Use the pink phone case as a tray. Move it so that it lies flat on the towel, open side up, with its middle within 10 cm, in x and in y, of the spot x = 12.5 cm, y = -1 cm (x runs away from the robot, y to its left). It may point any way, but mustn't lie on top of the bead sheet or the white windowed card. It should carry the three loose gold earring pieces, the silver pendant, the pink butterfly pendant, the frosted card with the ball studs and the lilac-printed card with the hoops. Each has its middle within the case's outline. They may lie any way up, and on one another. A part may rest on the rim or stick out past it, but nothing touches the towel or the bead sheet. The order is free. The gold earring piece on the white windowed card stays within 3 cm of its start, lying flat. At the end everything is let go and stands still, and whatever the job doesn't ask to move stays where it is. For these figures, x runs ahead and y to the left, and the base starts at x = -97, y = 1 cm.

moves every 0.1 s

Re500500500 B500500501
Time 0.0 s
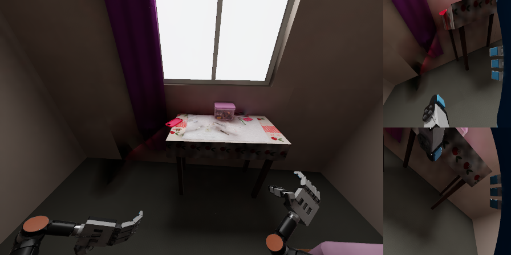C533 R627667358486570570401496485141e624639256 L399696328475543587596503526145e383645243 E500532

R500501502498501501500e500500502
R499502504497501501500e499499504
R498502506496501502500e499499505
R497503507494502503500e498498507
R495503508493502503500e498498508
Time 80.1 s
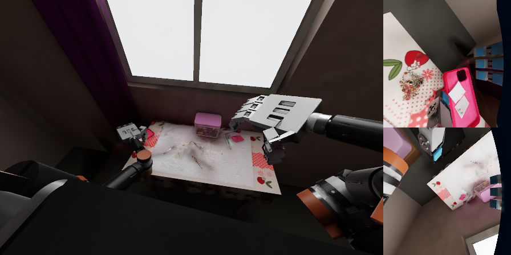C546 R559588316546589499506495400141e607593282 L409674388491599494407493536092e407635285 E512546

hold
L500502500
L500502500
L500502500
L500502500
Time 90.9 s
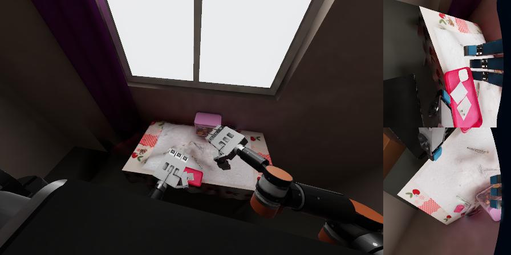C546 R541642338549587500499500400141e616612269 L484662324478596517489481598063e396639257 E512546

R498507503500501500500 L510500491500505500500
R498507503 L509500492501504501500
R497506502 L509499493501503501500
R498505502 L508499494500503500500
R499505502 L507500494
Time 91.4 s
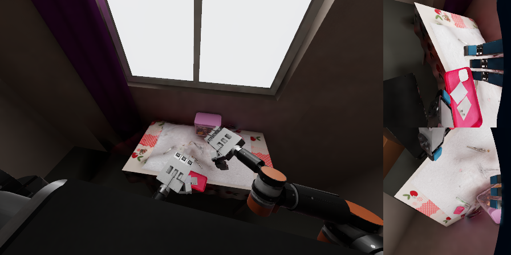C546 R540645339549587499498500400141e615613269 L489662320479596519497480598063e396638257 E512546

R499504502 L506500495500502501500
R498504501 L506500495500503501500
R498504501501501499500 L505500495
R499503502 L505499496500502500500
R499503501 L505499497
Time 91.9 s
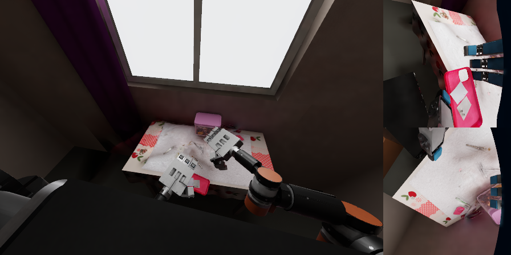C546 R539648340550587499498501400141e613614268 L492662317479596520501480598063e398638257 E512546

R499503501 L504500497500502500500
R499502501e502496503 L503500497
R499502501e502496503 L503499497500501500500
L503499497
R500501501 L503500498500501500500
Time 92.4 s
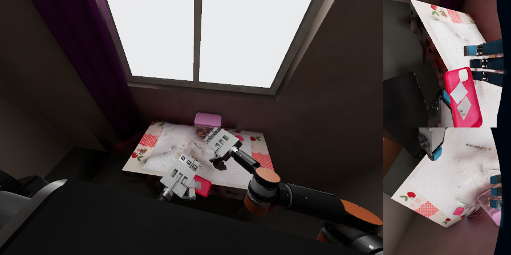C546 R539649341550587499498501400141e613613269 L493662315479596520504480598063e398638257 E512546

R499502501 L503500498
L502499498500501500500
R500501500 L502499498
L502500499500501501500
R499501500 L502500499
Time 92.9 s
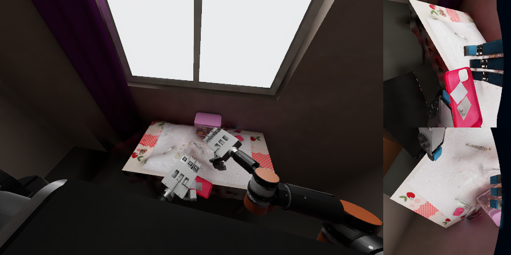C546 R539649341550587499498501400141e613613268 L495662314479596521506480598063e398638257 E512546

R499501501 L501500498500501500500
R500501501 L501500498
R500501500 L502499499
R499501500 L502499499500501500500
R500501501 L502500498
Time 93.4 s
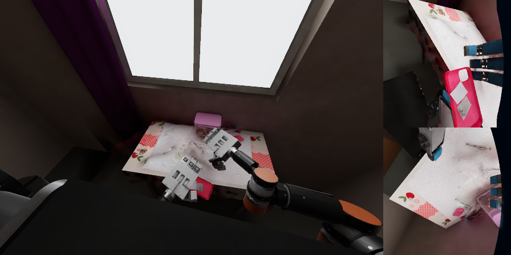C546 R538650341550587499498501400141e613613268 L495662314479595521507480598063e398638257 E512546

R500501501 L502500498
R499501500 L502499498500501500500
hold
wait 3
B501499506
B501499511
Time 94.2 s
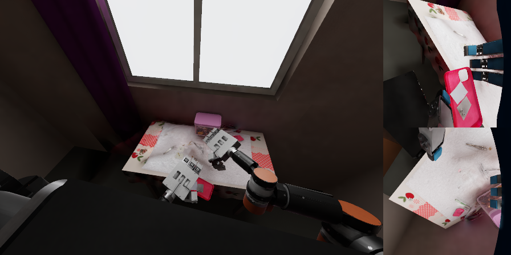C546 R538651341550587500498501400141e612613269 L496662313479595521508480598063e398638257 E512546

B501498515
B501498519
B500498521
B500498522
B500497522
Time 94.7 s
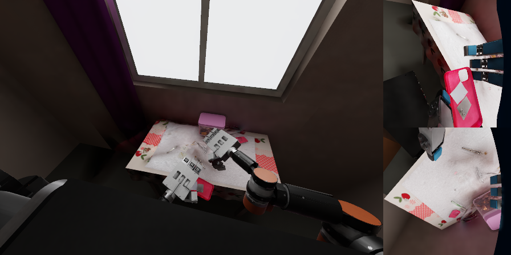C546 R538651342550587500498501400141e612613269 L496662313479595521508480598063e398638257 E512546

B500497522
B500497522
B500497522
B500498523
B500498523
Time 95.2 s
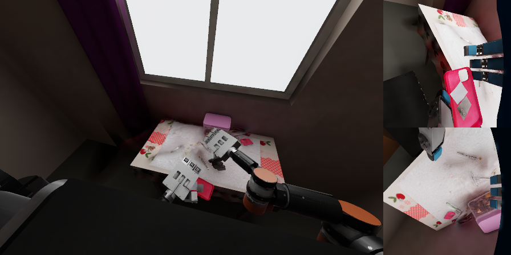C546 R532646338550587500498501400141e607609266 L490658310479595521507480598063e393634253 E512546

B500498523
B500497523
B500497523
B500497523
B500497522
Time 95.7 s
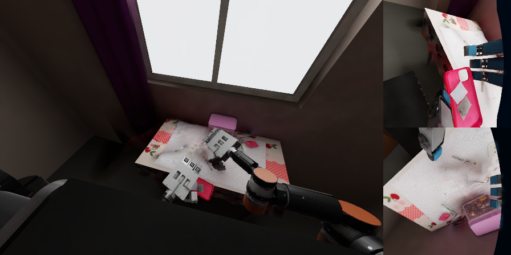C546 R538650339550587499498501400141e612613266 L496662311479595521508480598063e398638255 E512546

B500498522
B500498522
B499498522
B499497523
B499497523
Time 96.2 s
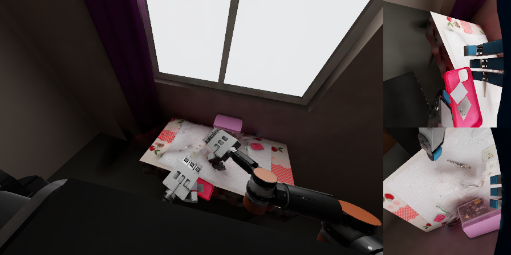C546 R539650339550587499497501400141e613613266 L496662311479595521509480598063e399638255 E512546

B499497523
B499497523
B499498523
B499498523
B499498517
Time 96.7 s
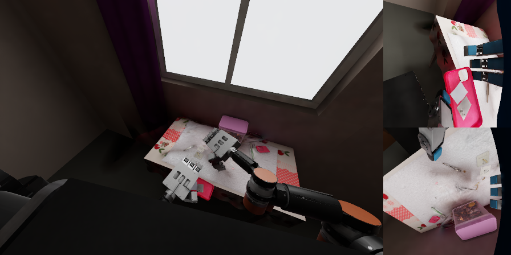C546 R539647342550587500498501400141e614610269 L497659313479595521508480598063e400635257 E512546

B499498511
B499498507
hold
hold
hold
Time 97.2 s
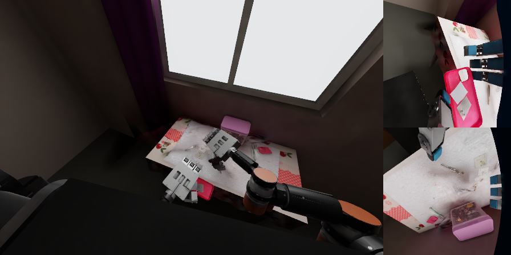C546 R539647342550587500498501400141e614610269 L497659313479595521508480598063e400635257 E510546

hold
hold
E399515
E399515
E445505
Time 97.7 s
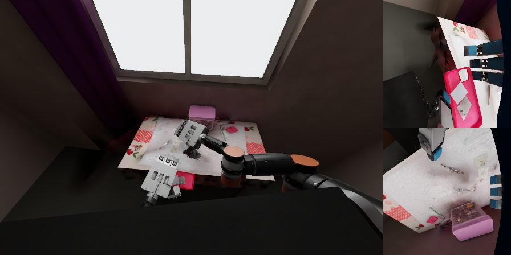C549 R504650348548587515528501404141e598613301 L473662308474595514478480595063e397638225 E494549

E488500
hold
hold
R502504505 L500505502501500502500
R504508509 L500510503501499505500
R505509509 L499511503500499505500
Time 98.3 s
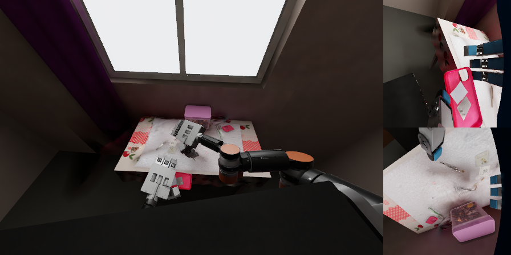C549 R501652350547587517532501405141e596613305 L470665307469594513474478594063e399637221 E492549

R504509509 L500511503500499504500
R504509509501500499500 L500510503501499505500
R504508508 L500508502500499503500
R504508508 L500506501
R503508508 L500505501
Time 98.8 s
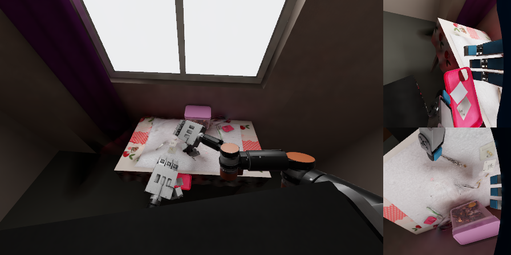C549 R503657355547586517532501405141e598614304 L470669308464592513474477594063e401637223 E492549

R503507507501499500500 L500505501500500501500
R503506506 L499505500
R503506506 L500504500
R502504505e502496504 L500503501
R502504504e502496504 L500502500
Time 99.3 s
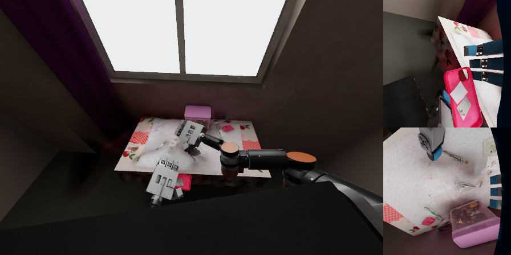C549 R504660358547586518533502406141e599614305 L470672308463592513474477594063e401637223 E492549

R502504505 L500502500
R502504503 L500503500
R502503503 L500502500
R501503503 L500502500
R501503503
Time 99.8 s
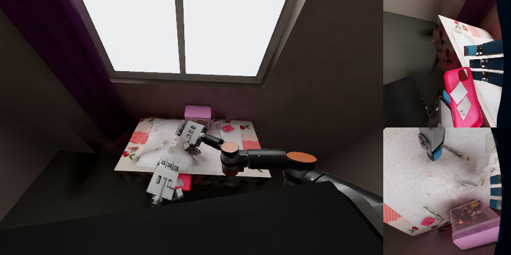C549 R505662359547586519533502406141e599614305 L470673308463592513474477594063e401637224 E492549

R501503502 L499501500
R501502502501500499500 L500502500
R501502502
R501502501 L500501500
R501501501
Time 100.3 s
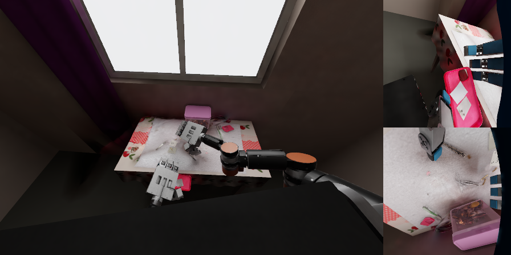C549 R505664360548586519533503406141e599615304 L470674308463592513474477594063e401637224 E492549

R501501502
R500502502 L500501500
R500502502
hold
R501501501 L500501500
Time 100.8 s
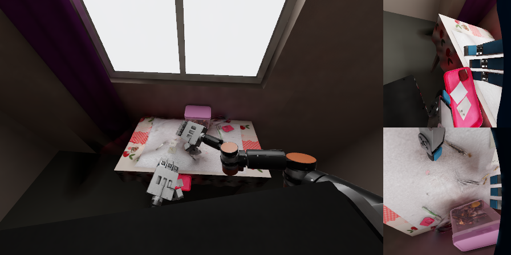C549 R505665361548585519533503406141e599615304 L470674308463592513474477594063e401637224 E492549

R501501501
R501501502 L500501500
R501502502 L500502500
R501502501
Re501496504
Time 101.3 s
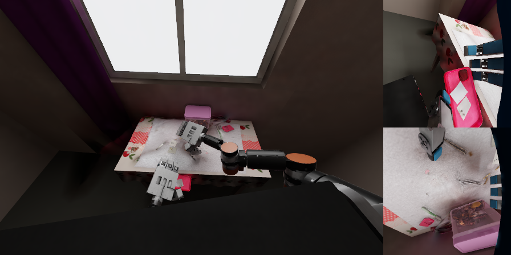C549 R506666361548586519533502406141e599615304 L470675308463592513474477594063e401637224 E492549

Re501496504
R500499502
hold
hold
L500500501
L500500502
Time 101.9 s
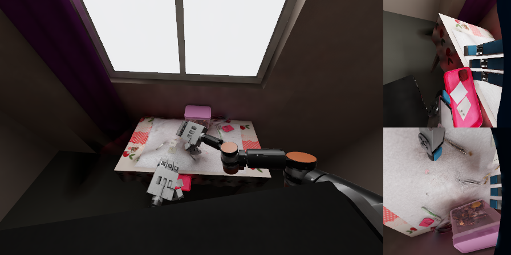C549 R506666362548586519533503406141e599614305 L470675309463592513474476594063e401637224 E492549

L500500503
L500500503
L500500500
L500500500
hold
hold
L500500499
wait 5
L500499499
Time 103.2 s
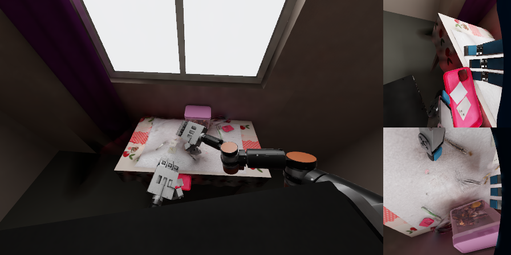C549 R506666362548586519533503406141e599614305 L470675309463592513474476594063e401637225 E492549

L500498499
hold
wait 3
L500499501
L500499502
L500500503
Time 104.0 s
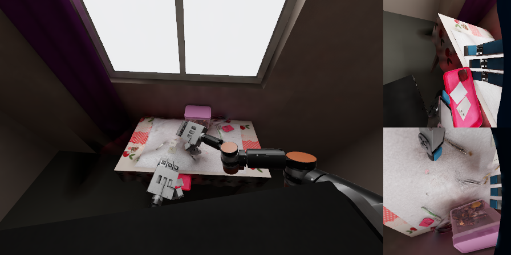C549 R506666362548586519533503406141e599614305 L470675310463592513474477594063e401637225 E492549

hold
L500499501
L500499502
L500500503
L500500500
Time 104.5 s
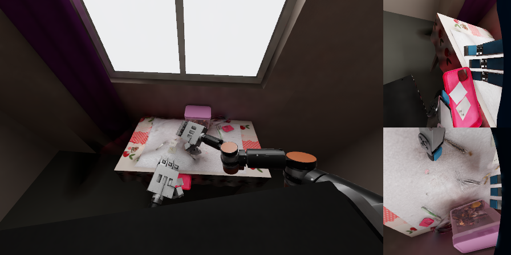C549 R506666362548586519533503406141e599614305 L470675310463592513474477594063e401637225 E492549

L500500500
hold
hold
hold
L500500499
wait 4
R500501500
R500503500
R500503499
R500503500
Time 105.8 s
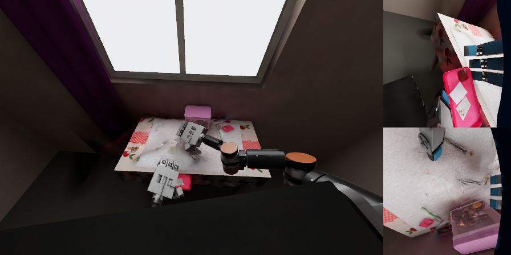C549 R506667362548585519533503406141e599615304 L470675310463592513474477594063e401637225 E492549

R500503500
R500503500
R500502500
R500502500
R500502500
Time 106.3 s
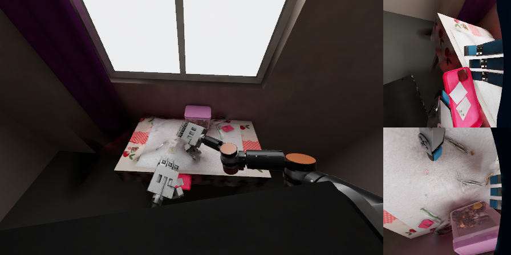C549 R506668362548585519533503406141e599615303 L470675310463592513474477594063e401637225 E492549

R500502500
R500503500
R500502500
R500502500
R500502500
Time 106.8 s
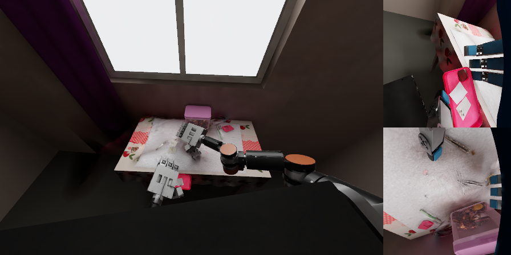C549 R506669362548585520533503406141e599616303 L470675310463592513474477594063e401637225 E492549

R500502500e500496504
R500502499e500496504
hold
hold
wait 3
R503501499
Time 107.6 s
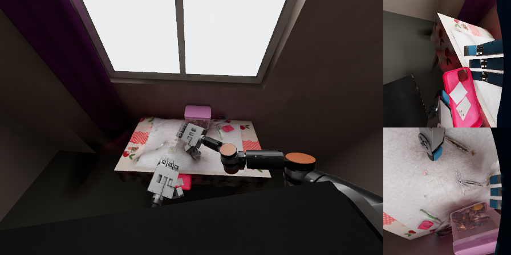C549 R506670362548586520533503406142e599615304 L470675310463592513474477594063e401637225 E492549

R505501497
R509501495
R512501495
R509501497
R509501496
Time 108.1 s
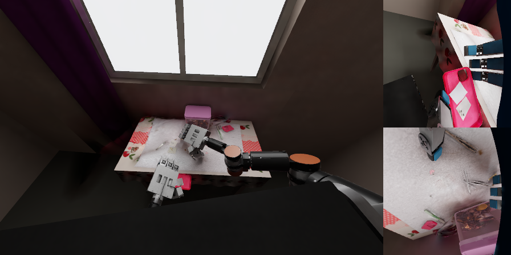C549 R510670360548586520533503406142e604616304 L470675310463592513474477594063e401637225 E492549

R511501494
R511501494
R509500492499500501500
R507500489
R505500490
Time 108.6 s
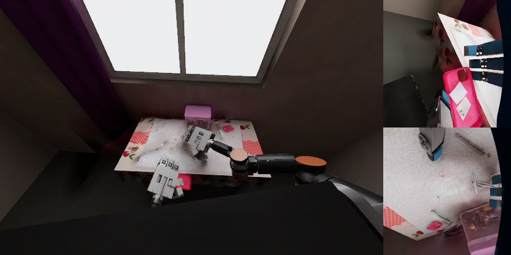C549 R515670355547586519533503406142e610618302 L470675310463592513474477594063e401637225 E492549

R503501489499500500500
R503501487
R502500488499499501500
R500500488
R500501487499500500500
